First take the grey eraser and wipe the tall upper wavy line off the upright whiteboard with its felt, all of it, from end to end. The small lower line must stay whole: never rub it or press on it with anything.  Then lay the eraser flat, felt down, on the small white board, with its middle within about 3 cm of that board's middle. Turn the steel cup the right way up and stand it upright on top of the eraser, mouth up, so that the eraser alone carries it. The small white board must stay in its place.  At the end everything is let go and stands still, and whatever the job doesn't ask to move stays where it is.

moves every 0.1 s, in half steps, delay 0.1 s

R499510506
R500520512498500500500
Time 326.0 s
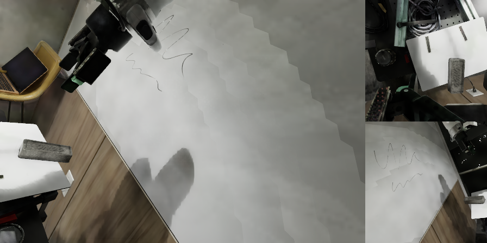C515 R451542342474596493438489578089e375452278

R498546529496500501500
R496570543492502503500
R491606564488504504500
R489630580487504506500
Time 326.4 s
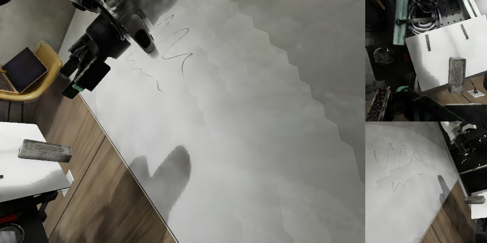C515 R452547345474596491438491578089e378451281

R489648592485506508500
R487658599483506508500
R489658598481506509500
R493656598481508509500
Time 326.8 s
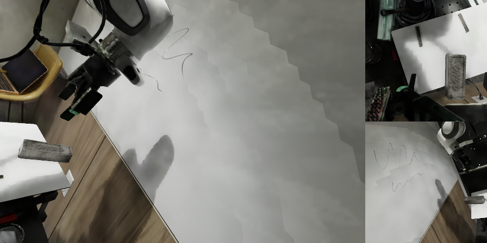C515 R450568357472595485438495578089e390448295

R498632591485508508500
R503614582487508506500
R505582564491506505500
R505558550493506505500
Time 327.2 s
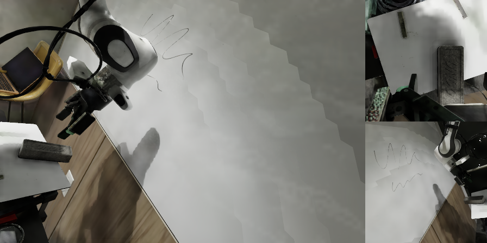C515 R448588368469593478439499579089e405451313

R503530536496506503500
R503510524498506502500
R500500518
R498496512
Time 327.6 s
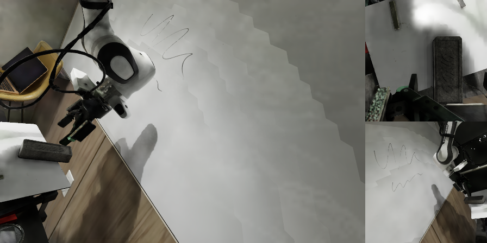C515 R449594372468592475439500579089e410454321

R495496511
R493496509
R495496507
R495498505
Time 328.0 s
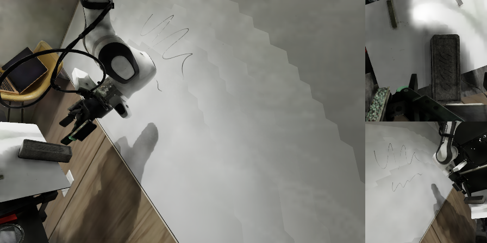C515 R449593373468592476440500580089e410454321

R496498501
hold
hold
hold
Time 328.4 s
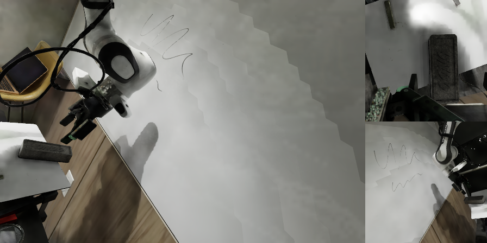C515 R449593374468592476441500581089e410454321

hold
hold
hold
R500506498496500503500
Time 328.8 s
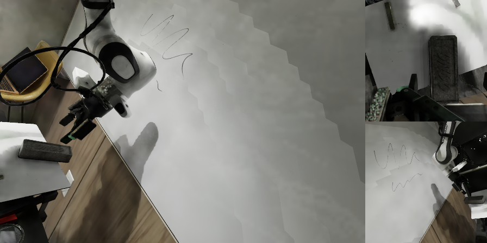C515 R449593374467591476441500581089e410454321

R497512496493500507500
R493528495486500516500
R491542493479500525500
R489560493476500532500
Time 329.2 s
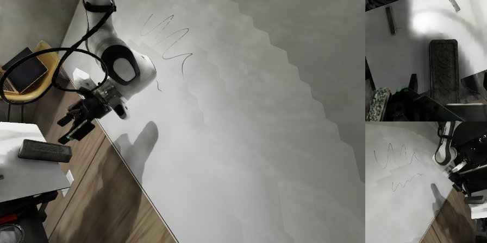C515 R447594373463589472441501581089e412456324

R493572493472500534500
R497576496478500531500
R504574497483498527500
R506560501492498517500
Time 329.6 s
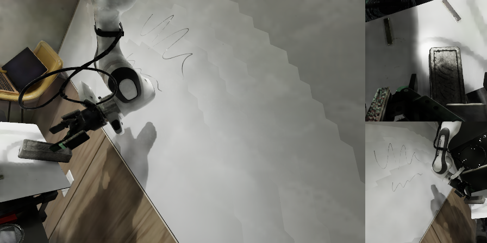C515 R444603371450578461442503581089e421464334

R508544501497498510500
R508526503501498506500
R506514501
R506504501
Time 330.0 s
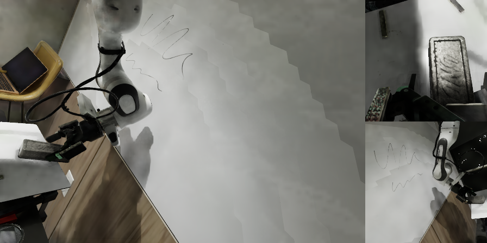C515 R444610371447574458442504581089e426471340

R504502499
R504500497
R504500497
R504500497505498503460
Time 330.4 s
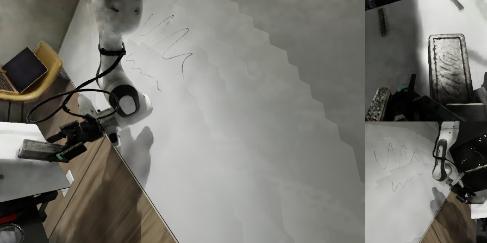C515 R445611372447574458442504581089e427471340

R504500497505498503460
R501500496503498504460
R502500498502498502460
R500500498500500502460
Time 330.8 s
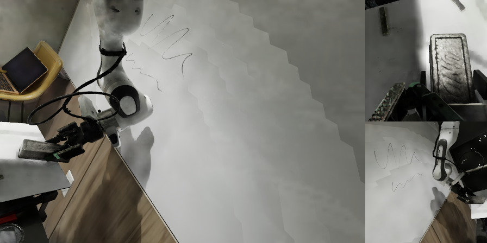C515 R445611371446574459441502581061e427471340

R500502500500500500460
R498502500500500500460
R498502500500500500460
R498502500500500500460
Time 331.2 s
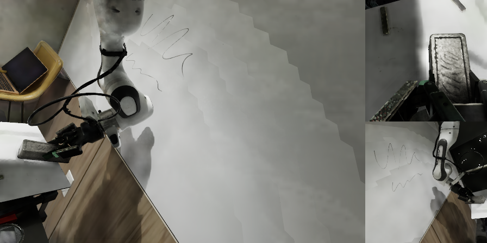C515 R445611371446573459441502581044e427471340

R500502500500500500460
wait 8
R500490500
R500480500
R503454504502500498490
R505426507503500495490
R512386516510498486490
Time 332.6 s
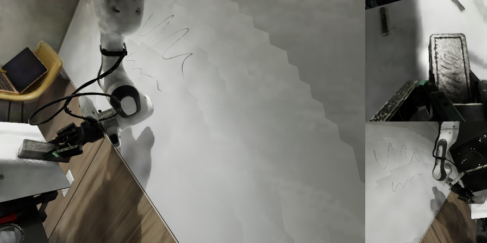C515 R445610372446573459441501581044e427470339

R519354524517498479490
R527328537526496468490
R530316540533494461490
R532312544538494452490
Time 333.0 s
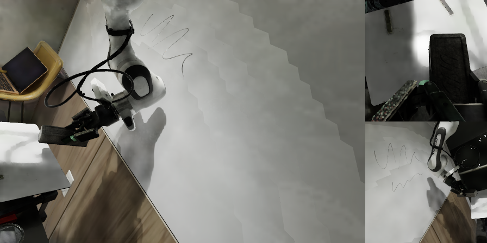C515 R451592379452581467440498580044e420462331

R534316544539492446490
R541324545542492442490
R543332547542494440490
R543336549544494439490
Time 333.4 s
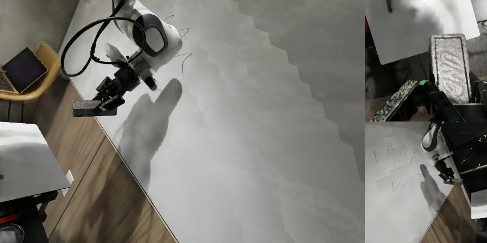C515 R458564390473595485437494577044e406452316

R545338550544496441490
R546338552544496441490
R548338554544496441490
R548338556545496443490
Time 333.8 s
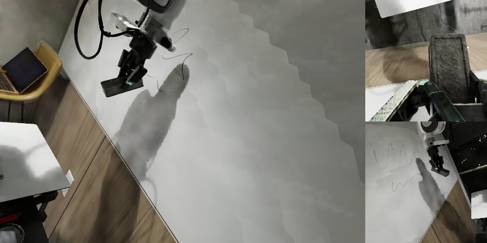C515 R466539401500600508433494574044e394448303

R546340558545496443490
R547340560545496443490
R547338560545496443490
R545342560543496446490
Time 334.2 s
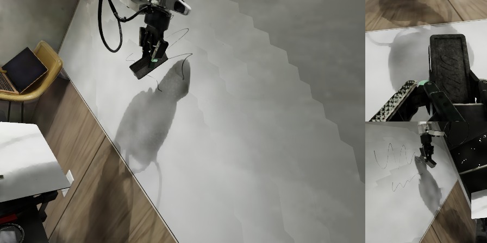C515 R475513412525591532429495570044e387448295

R544344558543496448490
R539362551538496454490
R535378546533498461490
R527410533524498470490
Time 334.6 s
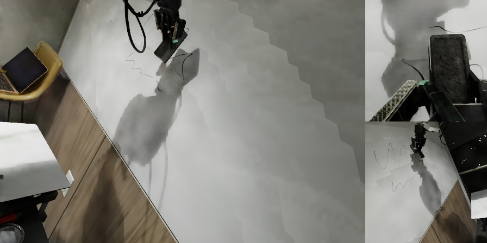C515 R482491421544574551426497567044e385448292

R520432526517500477490
R510458517510500484490
R506476511507500489490
R503486508503502492490
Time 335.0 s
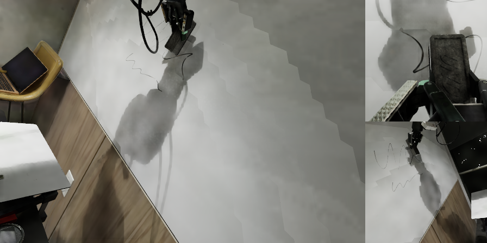C515 R485482424550565558425499566044e385448292

R503490506501502494490
R503492506501502494490
R501492506
R501494506
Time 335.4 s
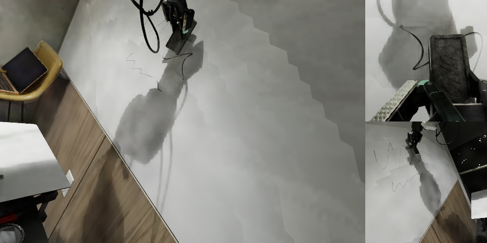C515 R485481424551564558425500566044e385448292

R501496504
hold
hold
hold
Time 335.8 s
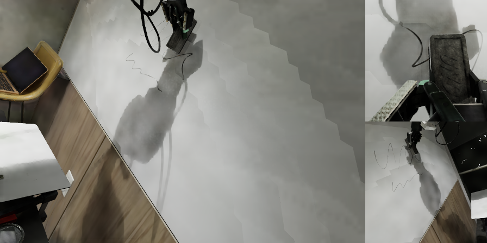C515 R485481425552562558426500567044e385448293

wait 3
R503500506
R506498511
R513496524502500500490
R521494537504500497490
R528496545
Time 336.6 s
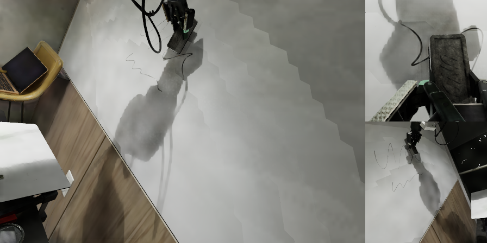C515 R486480427553562558426500567044e385448294

R535498548
R527496551
R519494552
R494490557
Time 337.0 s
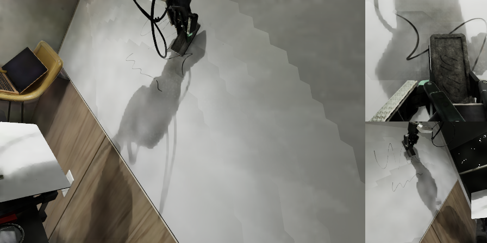C515 R489480432553561559426500567044e389448298

R474486574
R452482593
R434478610504496501490
R426474619506494501490
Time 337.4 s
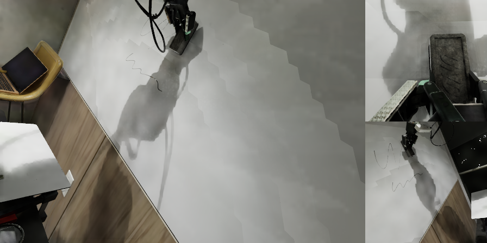C515 R486479435555562556427502569044e389448300

R424472622506494501490
R426472621506494501490
R428474621506494501490
R426480623506494501490
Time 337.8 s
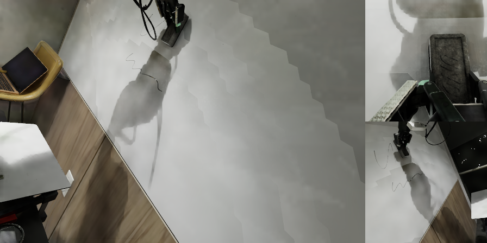C515 R474477445555562556427503568044e389448303

R422488626506494503490
R417498631506494503490
R412506635506492503490
R410514638506492503490
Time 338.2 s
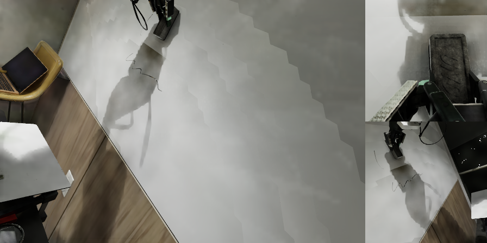C515 R462476455556561556428503569044e390449307

R410520640507492505490
R412524637505494505490
R416528637505494505490
R430540623505494505490
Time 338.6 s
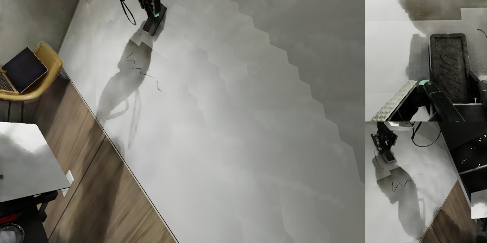C515 R448479468556561557427503568044e393450314

R445552611505494503490
R482564577503494504490
R514574546503496504490
R554570509
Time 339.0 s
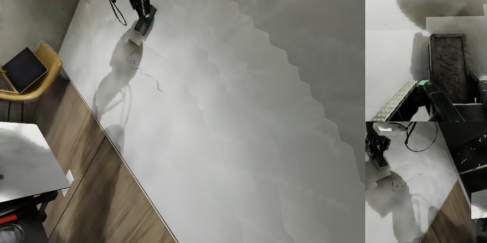C515 R438484477555560558427502568044e395452320

R584572480
R611578456
R638582430
R661580409492504503490
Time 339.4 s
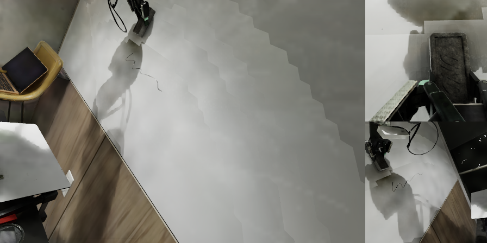C515 R439487476552558563424499565044e395451318

R679570394490506501490
R690554385490508499490
R697538378492508497490
R701524375492510497490
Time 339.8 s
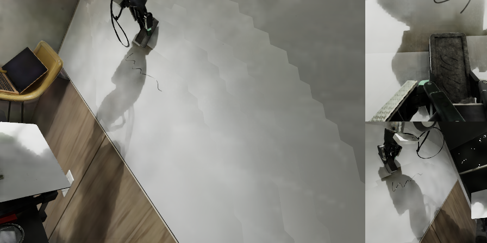C515 R449494467549560563423497563044e393450313

R703512373493510495490
R701506375493508495490
R697500378495508495490
R693500380497508494490
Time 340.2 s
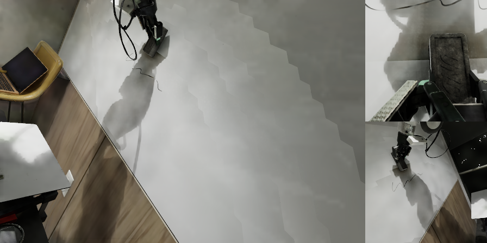C515 R465497454550561561423498564044e392449307

R692498383499506494490
R688500385499506494490
R684500388501504494490
R679502392501504494490
